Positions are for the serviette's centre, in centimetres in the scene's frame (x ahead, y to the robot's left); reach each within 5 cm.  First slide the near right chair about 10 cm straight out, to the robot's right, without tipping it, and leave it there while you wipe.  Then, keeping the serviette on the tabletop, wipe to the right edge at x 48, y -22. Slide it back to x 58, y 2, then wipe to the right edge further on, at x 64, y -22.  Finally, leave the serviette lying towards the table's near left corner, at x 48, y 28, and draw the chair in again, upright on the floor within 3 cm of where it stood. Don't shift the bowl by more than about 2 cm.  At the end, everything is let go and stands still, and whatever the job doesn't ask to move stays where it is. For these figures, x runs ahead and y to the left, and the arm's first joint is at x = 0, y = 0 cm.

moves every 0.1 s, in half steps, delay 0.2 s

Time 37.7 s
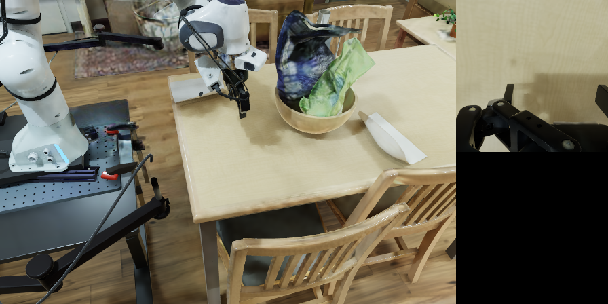C545 R507674462508600504470499595088e409538454

R545484431510500493500
R542488443508500494500
R544492438508500494500
R549496438508500494500
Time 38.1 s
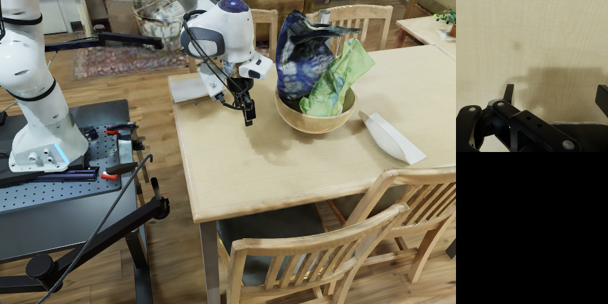C545 R511672452511599506471497596088e411538451

R554498429509500491500
R547498444508498494500
R550500440507498492500
R551500439507498492500
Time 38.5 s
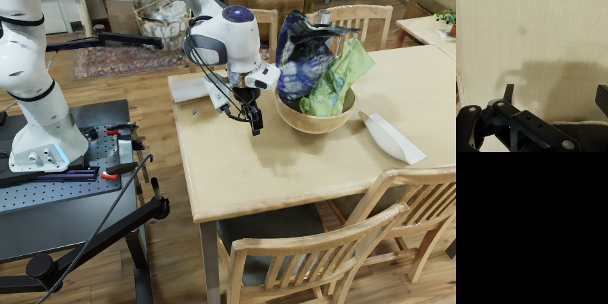C545 R517672439514599508472496596088e414539448

R556500435509498491500
R549500449508498494500
R550500446508498494500
R554500445510498493500
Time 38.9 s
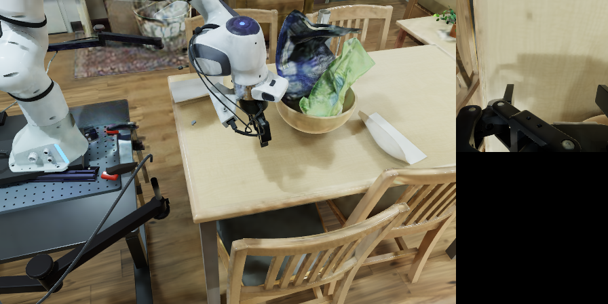C545 R522672428518598509473496596088e417542444

R557500437512498492500
R548500452511498495500
R548500447512498497500
R551500448514496496500
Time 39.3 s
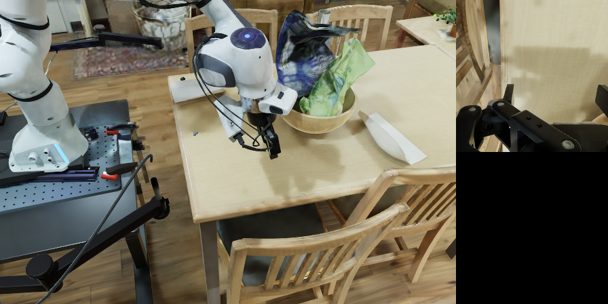C545 R527672418521597510475495597088e421544441

R557498441513496494500
R549498453513496494500
R552500450513496494500
R556500448513496494500
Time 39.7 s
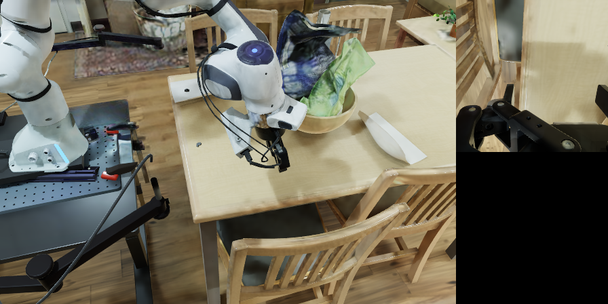C545 R532673407523596512476494597088e424547437

R560498440512496492500
R554498454512496492500
R555500451512496492500
R558500449514496492500
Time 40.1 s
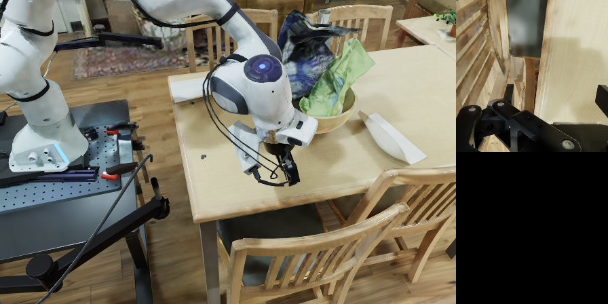C545 R537673397526596514477492597088e428551432

R563498441514496492500
R556498455512496492500
R558498449512496492500
R560498448513494490500
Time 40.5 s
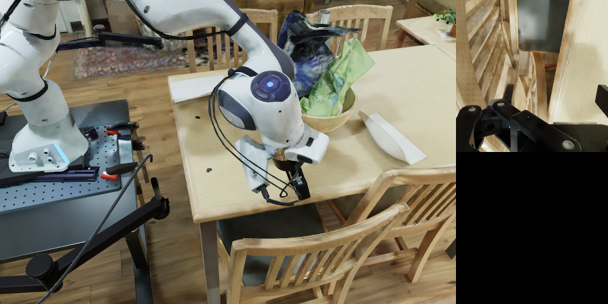C545 R542673386528595516478491597088e432556427

R565498444513494490500
R558498454511494491500
R556498459511494491500
R552498470511494491500
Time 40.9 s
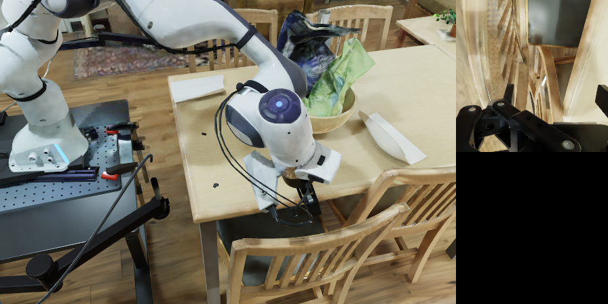C545 R546674375531593517479489597088e435562421

R551496477511494491500
R547494483510492493500
R542494490510492493500
R540492495508492494500
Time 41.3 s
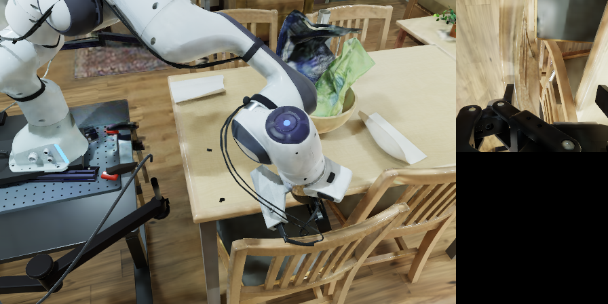C545 R551674368533592519480488597088e437568416

R535492499508492494500
R534492502508492494500
R532492503508492494500
R529492502508494494500
